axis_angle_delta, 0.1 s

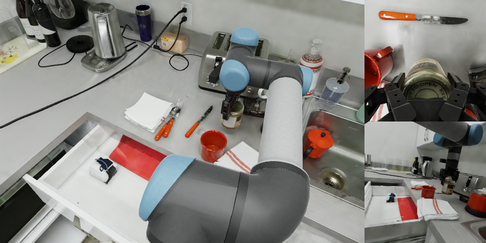R 727 -355 111, 0 1 -100, 69 -73 -1, 68. Camera 153 6 754, 65 -20 -73, -29 -96 1

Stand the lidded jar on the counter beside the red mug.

position: 0.0 -0.2 -3.7; rotation: -0.59 -0.32 0.74 0.2; gripper: 2.9
